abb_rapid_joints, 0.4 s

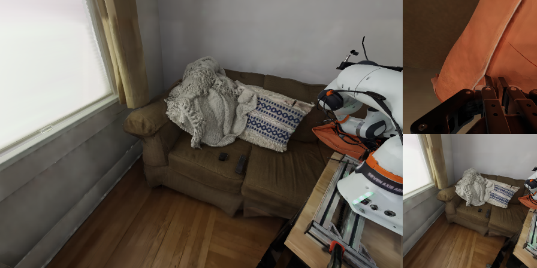R joints -34 90 -52 -100 73 165 31, 663 -97 186, 36 -53 -77, 83 56 0, 11. Camera -666 166 795, 57 56 -60, 74 -67 6
MoveAbsJ [-33.6,90.4,-52.3,-99.7,73.1,164.7,30.8], vmax, fine, tool0;
g_MoveTo 10.7;

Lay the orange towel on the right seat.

MoveAbsJ [-34.6,87.6,-49.8,-104.9,72.0,164.2,30.5], vmax, fine, tool0;
g_MoveTo 0.4;
